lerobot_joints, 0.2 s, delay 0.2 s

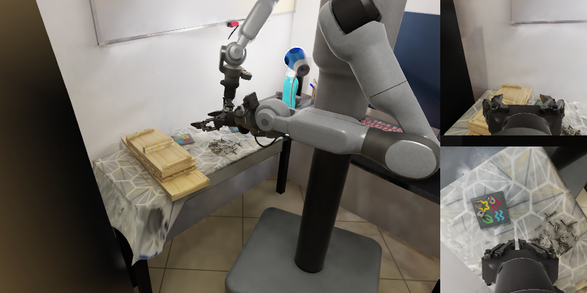R joints 39 69 -114 93 -40 28 -25, 456 -91 54, 9 7 -99, -50 87 1, 11. L joints 98 -74 -33 -129 -12 18 2, 410 200 211, 94 -18 -29, -17 -98 3, 89. Camera -87 1044 682, 39 -77 -51, -89 -45 0
{"right_j1.pos": 39.0, "right_j2.pos": 68.8, "right_j3.pos": -113.6, "right_j4.pos": 92.8, "right_j5.pos": -39.7, "right_j6.pos": 27.9, "right_j7.pos": -25.0, "right_grip.pos": 12, "left_j1.pos": 98.4, "left_j2.pos": -74.1, "left_j3.pos": -33.0, "left_j4.pos": -128.6, "left_j5.pos": -12.1, "left_j6.pos": 17.9, "left_j7.pos": 2.3, "left_grip.pos": 100}

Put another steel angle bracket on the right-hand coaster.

{"right_j1.pos": 37.1, "right_j2.pos": 80.2, "right_j3.pos": -111.1, "right_j4.pos": 88.0, "right_j5.pos": -53.1, "right_j6.pos": 30.6, "right_j7.pos": -15.7, "right_grip.pos": 11, "left_j1.pos": 98.4, "left_j2.pos": -74.1, "left_j3.pos": -33.0, "left_j4.pos": -128.6, "left_j5.pos": -12.1, "left_j6.pos": 17.9, "left_j7.pos": 2.3, "left_grip.pos": 100}
